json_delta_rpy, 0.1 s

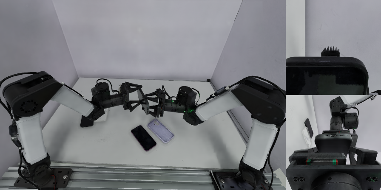R 274 -2 200, 16 99 -3, 4 2 100, 75. L 323 29 208, 36 -93 -1, 1 0 100, 98. Camera -198 11 652, 76 0 -65, 1 -100 2

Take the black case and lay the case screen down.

{"right": {"position": {"x": -1.3, "y": 0.5, "z": -0.2}, "rotation": {"roll": 0.0, "pitch": -0.1, "yaw": 0.1}, "grip": 0.51}, "left": {"position": {"x": -0.7, "y": 1.8, "z": -0.5}, "grip": 1.00}}
